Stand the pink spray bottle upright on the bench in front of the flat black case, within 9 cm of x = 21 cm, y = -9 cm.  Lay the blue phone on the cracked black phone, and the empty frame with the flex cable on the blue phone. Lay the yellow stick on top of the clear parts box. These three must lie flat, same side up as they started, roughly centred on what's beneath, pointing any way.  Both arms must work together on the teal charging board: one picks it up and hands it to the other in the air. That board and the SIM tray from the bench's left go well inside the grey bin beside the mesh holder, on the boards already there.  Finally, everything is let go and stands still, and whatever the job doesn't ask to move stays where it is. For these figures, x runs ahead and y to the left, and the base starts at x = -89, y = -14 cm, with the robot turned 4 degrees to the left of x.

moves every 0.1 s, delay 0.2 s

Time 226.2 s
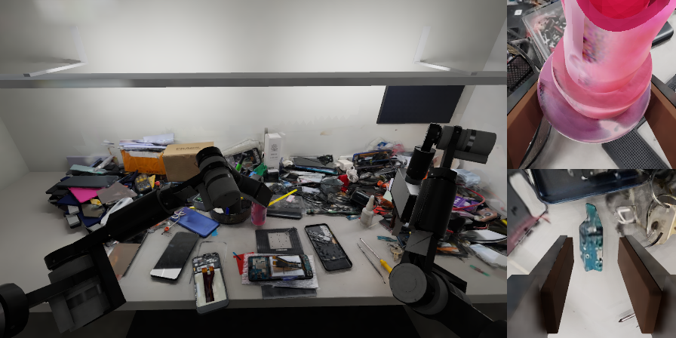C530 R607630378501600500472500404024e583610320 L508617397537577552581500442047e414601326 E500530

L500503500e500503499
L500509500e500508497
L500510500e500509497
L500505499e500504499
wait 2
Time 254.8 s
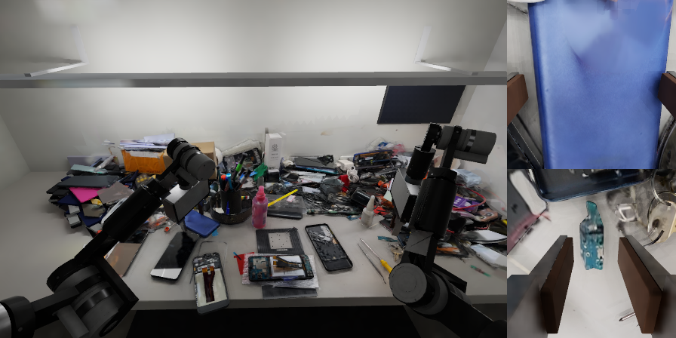C530 R607630378501600500472500404025e583610320 L454637396495597523553483583073e414609323 E500530

L501500502e485493507
L499500502
L500499501
L500497500
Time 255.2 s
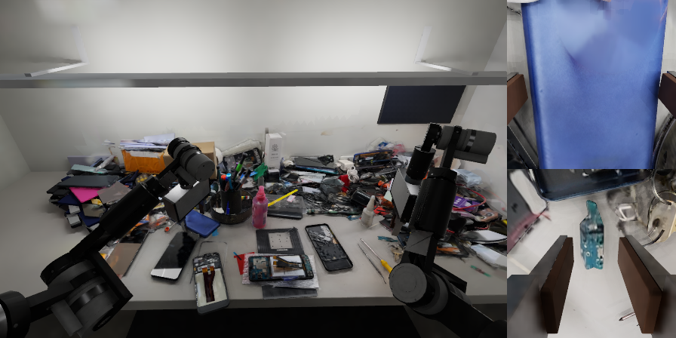C530 R607630378501600500472500404025e583610320 L454637397495597523554483583074e412606324 E500530

L500498500e492496503
Le492497503
hold
hold
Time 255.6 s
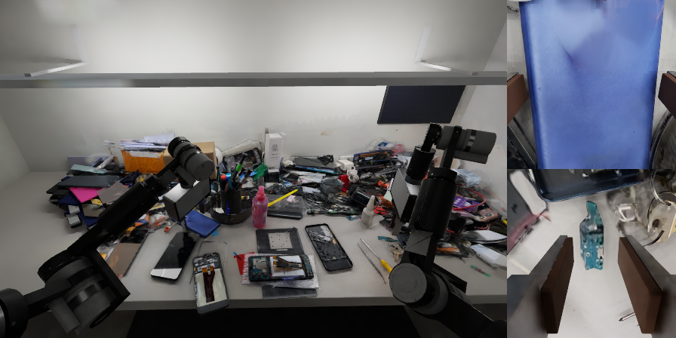C530 R607630378501600500472500404025e583610320 L454637397495597523554483583074e410606325 E500530

L499500498501500500500
L498500497
L498501497
L498501497
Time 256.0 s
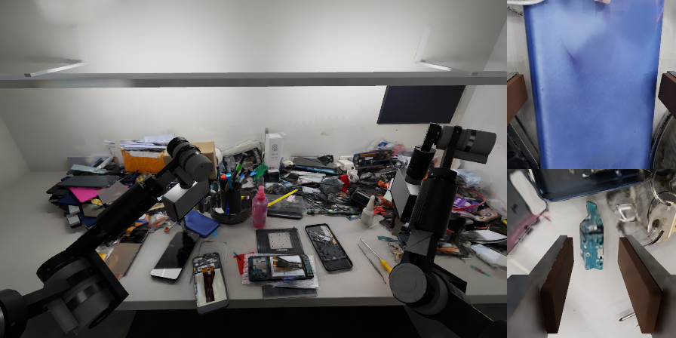C530 R607630378501600500472500404025e583610320 L454637396495597524554483583074e409606325 E500530

L498501498e489497503
L499501499e489495504
L499501501
L501502501
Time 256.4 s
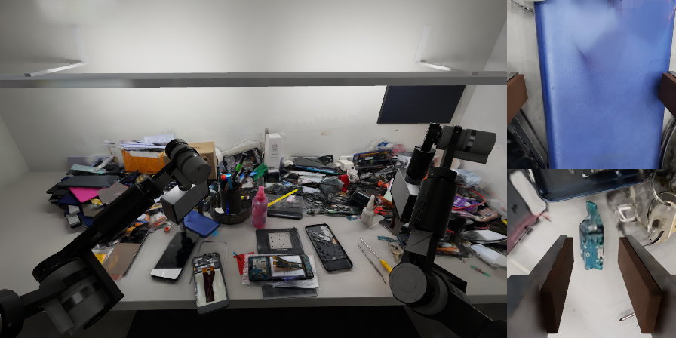C530 R607630378501600500472500404025e583610320 L453637395495597524554483583074e407606325 E500530

L501501501
L501501502
L501501502e494493504
L500500500 B500500500
